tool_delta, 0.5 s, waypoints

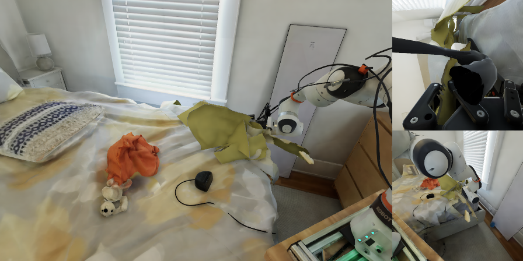R 275 656 1046, -91 19 37, 13 98 -17, 64. Camera 712, 2 56 83, 100 -4 0

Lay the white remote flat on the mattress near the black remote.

R503496498500500500474
